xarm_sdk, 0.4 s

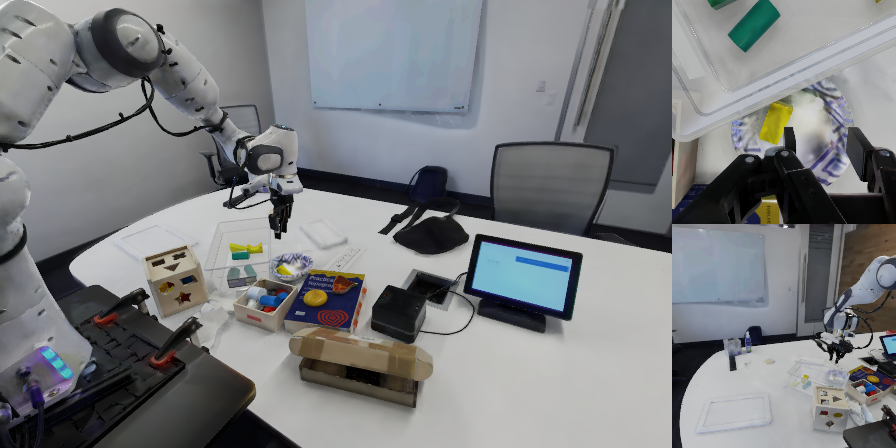R 651 30 151, -6 12 -99, 96 27 -2, 42. Camera -60 -638 660, 75 48 -45, 52 -85 -4
arm.set_servo_cartesian([650.8, 30.2, 150.8, -178.6, -7.8, 105.6])
arm.set_gripper_position(403)

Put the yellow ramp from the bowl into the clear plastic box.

arm.set_servo_cartesian([646.4, -1.6, 108.1, -174.2, -7.7, 97.2])
arm.set_gripper_position(398)
